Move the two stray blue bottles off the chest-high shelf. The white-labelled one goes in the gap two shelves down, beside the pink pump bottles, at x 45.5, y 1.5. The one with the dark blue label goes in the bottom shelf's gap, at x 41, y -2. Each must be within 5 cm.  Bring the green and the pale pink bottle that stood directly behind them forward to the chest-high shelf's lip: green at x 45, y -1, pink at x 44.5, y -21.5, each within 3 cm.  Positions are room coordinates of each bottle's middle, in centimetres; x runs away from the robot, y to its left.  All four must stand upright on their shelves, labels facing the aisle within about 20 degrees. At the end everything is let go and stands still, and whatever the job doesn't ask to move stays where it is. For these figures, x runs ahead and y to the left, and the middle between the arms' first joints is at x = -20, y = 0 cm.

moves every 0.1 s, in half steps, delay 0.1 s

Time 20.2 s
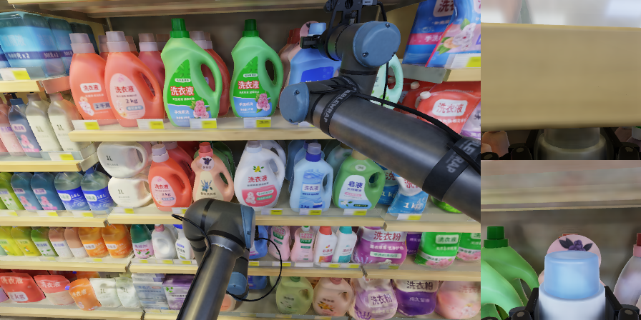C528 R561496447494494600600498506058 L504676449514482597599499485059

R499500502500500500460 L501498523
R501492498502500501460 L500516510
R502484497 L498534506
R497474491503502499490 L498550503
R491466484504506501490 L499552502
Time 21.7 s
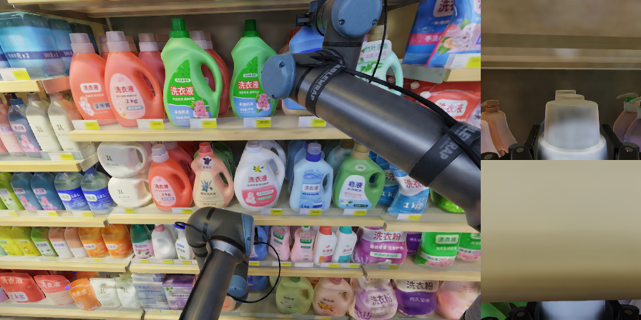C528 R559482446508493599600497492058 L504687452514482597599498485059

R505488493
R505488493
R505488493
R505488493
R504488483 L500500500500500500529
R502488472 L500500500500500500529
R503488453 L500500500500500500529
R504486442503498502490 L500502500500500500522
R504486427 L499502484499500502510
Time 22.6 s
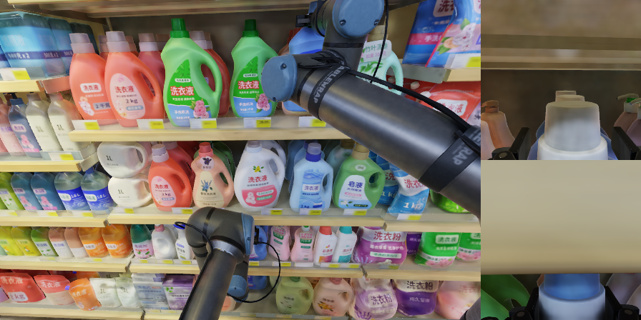C528 R559483441508493599600497492058 L504687452514482597599498485088

R504486417 L496504471
R500488401503496502490 L490506430
R501490389 L488506402
R500490384 L484510368
R502490385502498501490 L481512355
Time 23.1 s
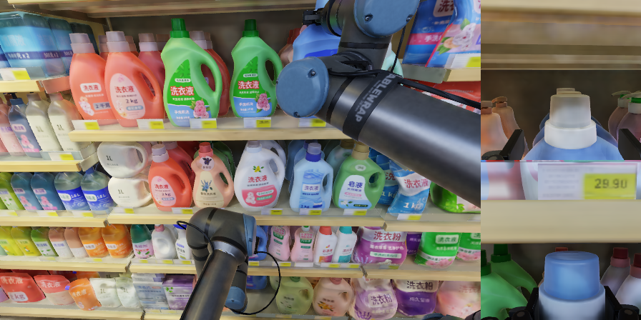C528 R558483420506493600600497494058 L502688435514482597599499485088

R501496393502496501490 L477498353
R500502398 L476482359
R497516413501496503490 L472434396
R497528423 L470396428
R495546443501496503490 L467354470
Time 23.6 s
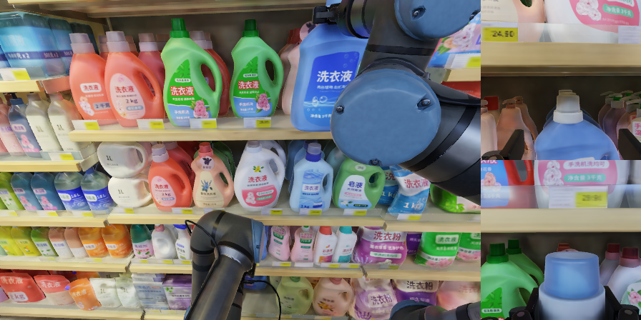C528 R556486398503493600600497497058 L496678408514483597599499485088

R493558457 L467344487
R491576477 L468334500
R489588488502498501490 L468334500
R488602504 L471332500
R486606510502496501490 L474332499
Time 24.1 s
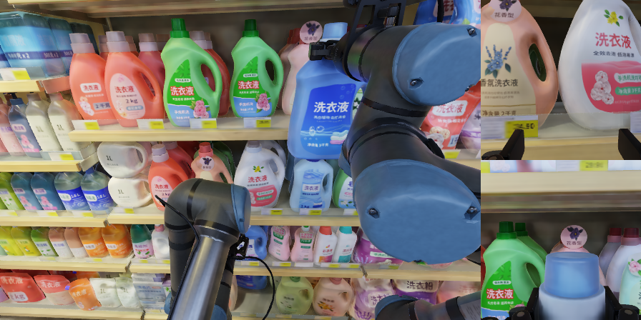C528 R553504393502492600600498498058 L488641406514483597599499485088

R487612515 L481332499
R485612514 L486330500
R485612514500498500490 L494330501
R484612516 L500330500
R487612515502496501490 L507330500504500498500
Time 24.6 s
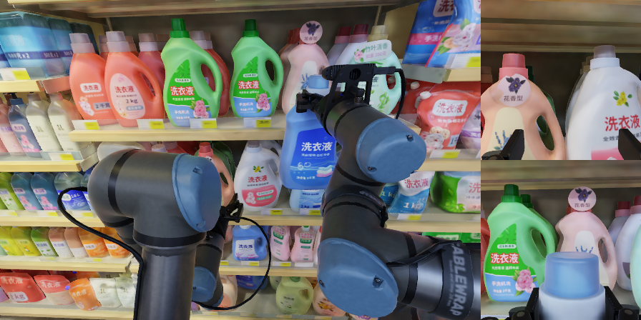C528 R550531396500492600600497500058 L486603407514483597599499485088

R484612516 L513330499506500499500
R485612514 L520330499507500500500
R483612515 L524332500507500500500
R481614514499498502490 L532332500507500500500
R479614512 L537334503507500500500
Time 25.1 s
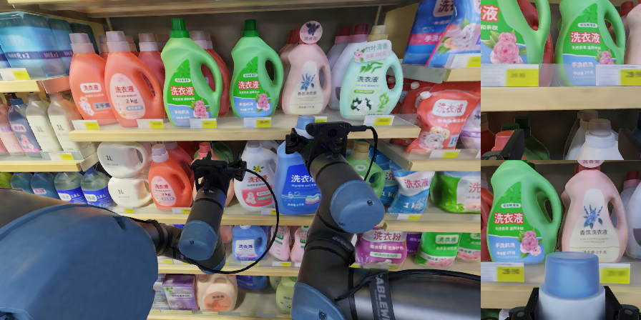C528 R545558400499492600600497501058 L490563407514478596599499485088

R478614511 L541338511507500500500
R476616510 L544340521507500500500
R473618508 L544352542
R469620506 L542362556504500501500
R468620504 L535388575
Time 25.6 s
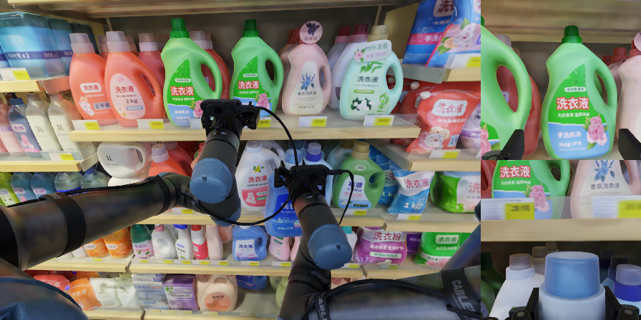C528 R539586402498493600600498502058 L500527414514473595599500486088

R466620503 L534404584
R466622503 L530422598
R466622503 L528430604
R465622505 L523444608
R463620504 L522454605
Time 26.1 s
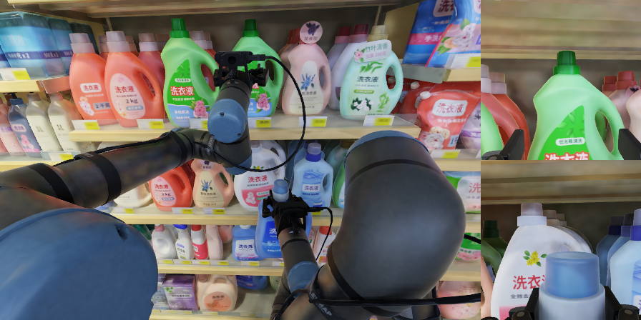C528 R532614403498493600600498502058 L506508435514472595599500485088

R463622504 L516470582
R463622504 L512482557
R465622505 L505496525
R465622505 L502500511
R469624503 L502504501
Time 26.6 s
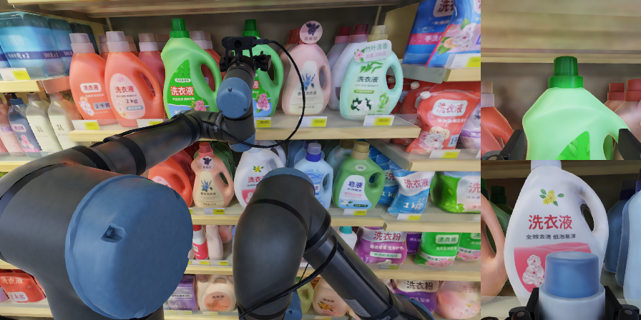C528 R523643404498493600600498502058 L508503447514472595599500486088

R469624503 L502504501
R473626501
R474628502
R480630501
R482632502
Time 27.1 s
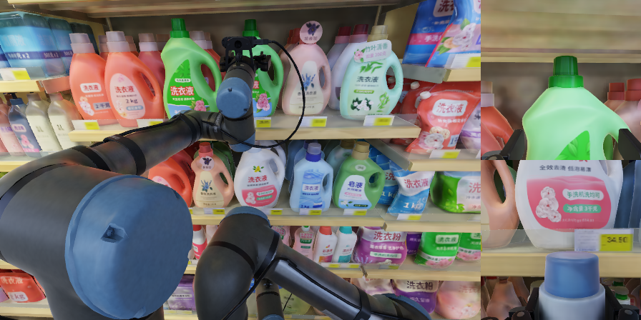C528 R517673405498493600600498502058 L508503447514472595599500486088

R486634500
R487636498
R488638499
R488638499
R488636499
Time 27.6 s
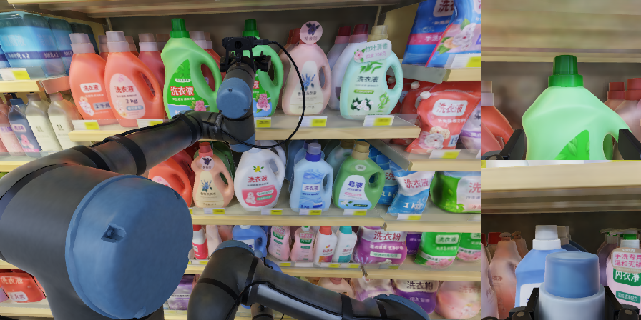C528 R514704405498493600600498502058 L509503447514473595599500485088

R489636498
R489638498
R489638498
R488638499
R488636499
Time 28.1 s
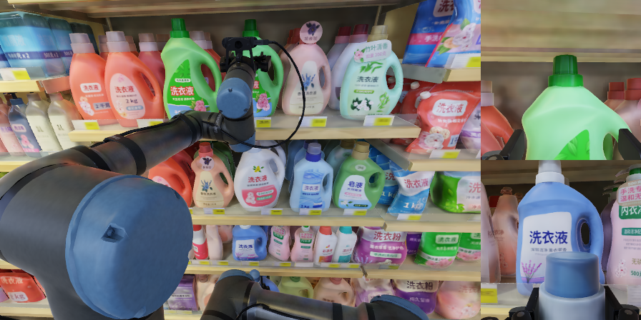C528 R512737404498492600600498502058 L509503447514473595599500485088

R491624499
R491612499
R493590500
R493576500
R496554499
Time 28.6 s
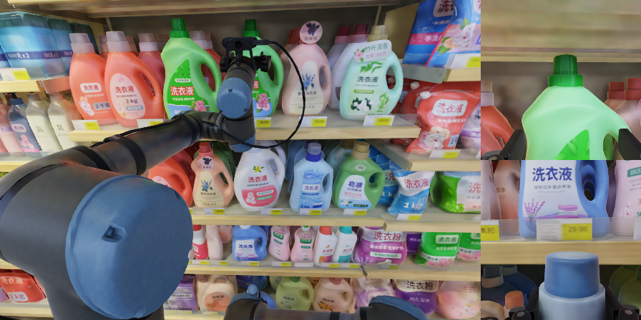C528 R510761404498493600600498502058 L509503447514473595599500485088

R496542499
R496520499
R497508501
hold
hold
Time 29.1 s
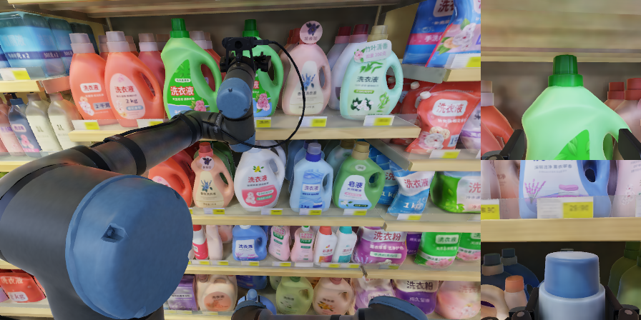C528 R510767404498493600600498502058 L509503447514473595599500485088

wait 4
R498498506 L503490514
R498498511501498498490 L503480527
R499500523 L506456555
R499502533 L506442572500498500500
R502502550 L508438583
R502500557501500498490 L509446579
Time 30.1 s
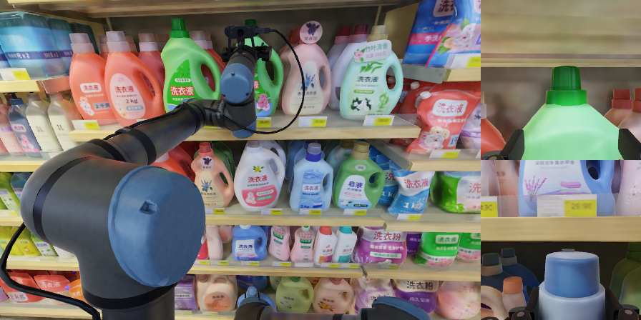C528 R510767410497492600600497503058 L510494459513473595599500486088

R503498570 L506458569
R503496577 L507470561
R504494586 L505482549
R506494587 L505486542
R506494579 L502492526501498498460
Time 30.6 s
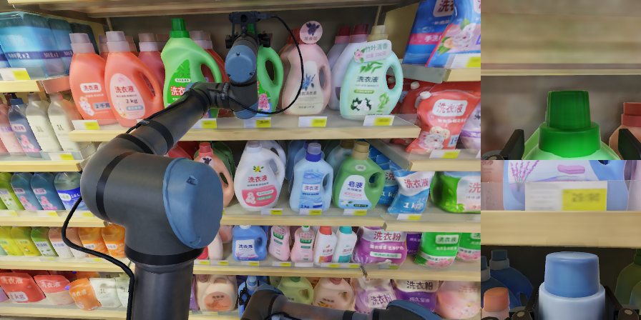C528 R511767427497492600600496502058 L512488473513473595599500486088

R504494571 L500494510501498498460
R502494557 L497498501500500500460
R501494547 L500498500500500500460
R500496532 L501504503499500502460
R500494522 L501504503500500500460
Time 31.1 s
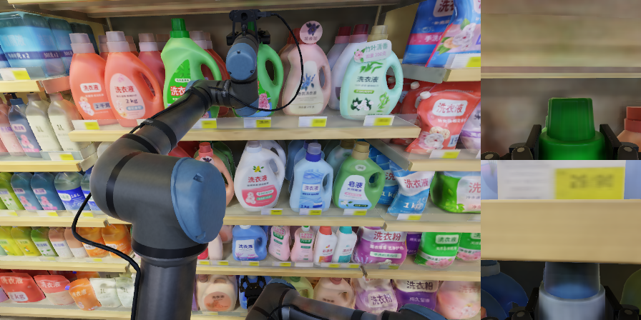C528 R512767440497492600600495502058 L512486474512472595599500487058

R499506512 L501500503500500500460
R499516504 L500494500500500500460
R499536502 L498484499
R499546502 L499472494503500499490
R499542502 L498468492
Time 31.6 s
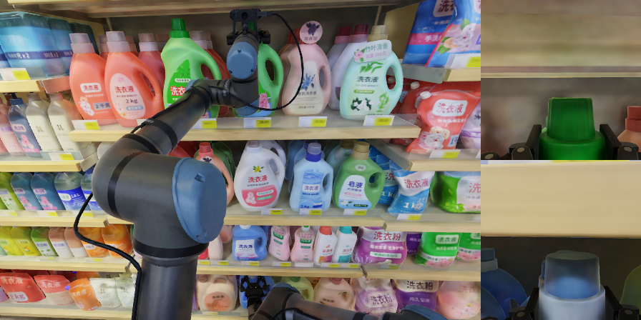C528 R512774441497492600600495502058 L512486475512473596599500487058

R499532502 L496466485506500499490
R499520502 L496470485
R498514503 L496474485
R499504502 L494472484506502499490
R498498503 L495478487
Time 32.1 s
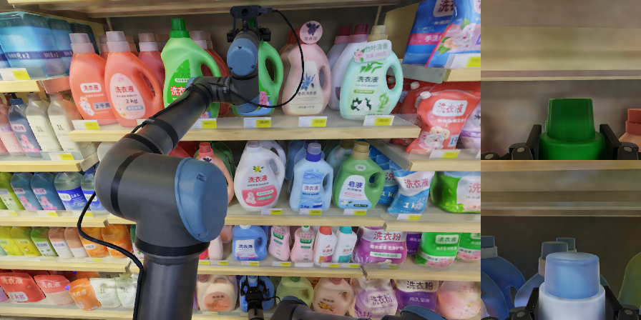C528 R512780441497492600600496502058 L513485475513473595599501487058

L495476487
L493472483507500497490
L493472483507500497490
L494474484505500496490
L495478487
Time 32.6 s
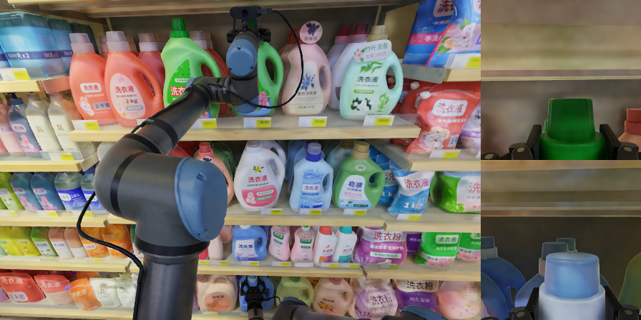C528 R512779441497492600600496502058 L513485475513473595599501486058

L493478485
L494474484
L494474484
L494474484
L494474484
L494474484
R500498500500500500529 L494474474
R500498500500500500529 L495474465
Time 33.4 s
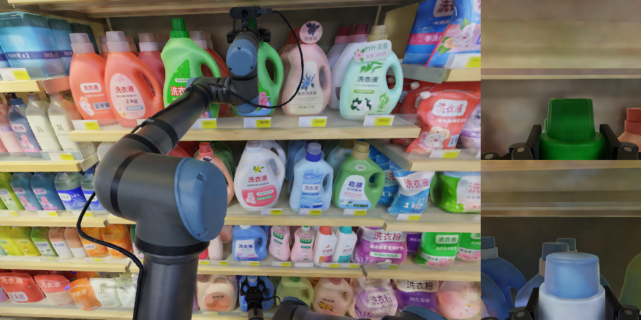C528 R511779441497492600600496503058 L512485475513473595599500487058

R500498500500500500529 L493474447
R500500500500500500522 L494472435506502499490
R501502484498500499509 L493472422506504499490
R502504470 L495470416506504499490
R502504426 L494474413507504497490
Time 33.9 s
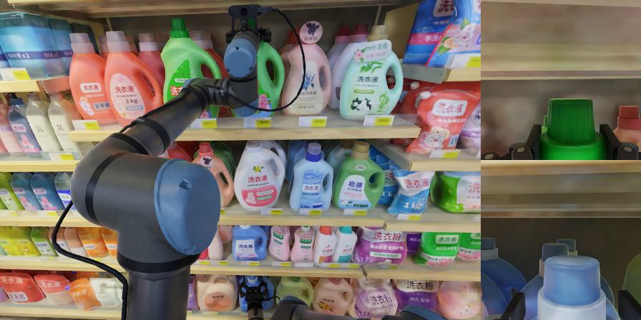C528 R512779438497492600600496503087 L512485464515474595599501485058

R502504399 L493474412507504497490
R504492367 L492480424506504499490
R507482359 L495484433
R512440380500502500500 L495488451
R517408412 L496490463504502498490
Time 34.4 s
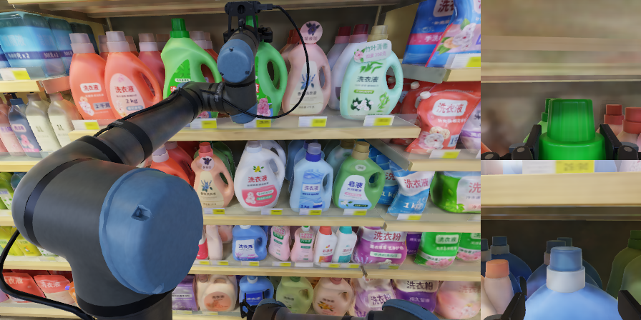C528 R514776411497492600600496502087 L512486450517473595599501483058

R522368457502504501500 L498494479
R525354478 L499498487
R527342497502504501500 L499502494500500500490
R527344499503504499500 L499504497
R529344500 L501504498497500501530
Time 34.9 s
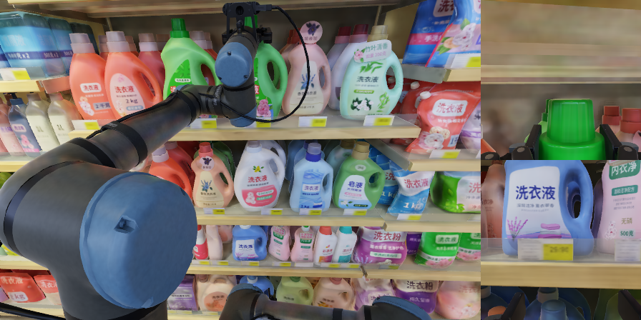C528 R519743405500491600600497499087 L511486448517472594598500483058

R529344500503504499500 L503504499498502499530
R530342499 L504504501498502499530
R527342499502506501500 L501498498500500500523
R530344499 L496502485502500501510
R528344498502506501500 L495506472
